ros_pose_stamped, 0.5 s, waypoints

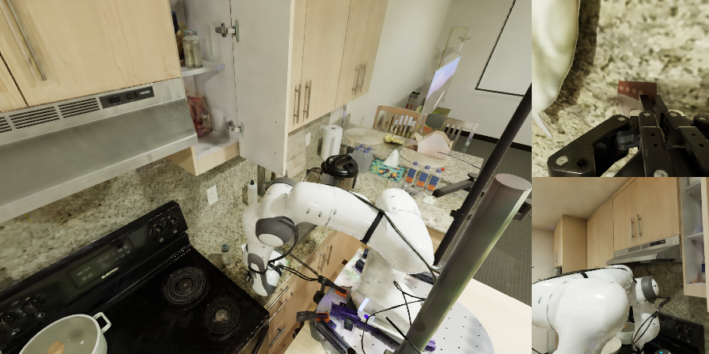R 524 33 34, 27 -20 -94, -26 93 -27, 6. Camera -44 597 1150, 54 -63 -56, -76 -65 0
pose: {position: {x: 0.5245, y: 0.0331, z: 0.0337}, orientation: {x: -0.148, y: 0.974, z: -0.122, w: 0.119}}
gripper: {position: 0.0063}

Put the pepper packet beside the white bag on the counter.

pose: {position: {x: 0.5316, y: 0.0317, z: 0.0315}, orientation: {x: -0.141, y: 0.972, z: -0.125, w: 0.143}}
gripper: {position: 0.0274}
